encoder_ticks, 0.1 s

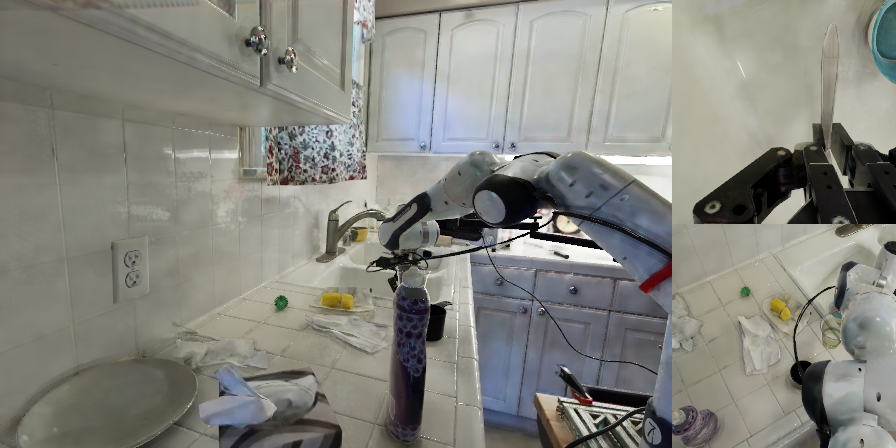R joints -33 51 -27 -79 23 125 54, 441 -585 125, -4 -2 -100, 88 -47 -2, 7. Camera 449 572 575, 20 -97 -16, -98 -21 3
1678,2632,1745,1146,2312,3475,2660,7

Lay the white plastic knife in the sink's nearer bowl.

1649,2686,1774,1158,2348,3522,2648,0
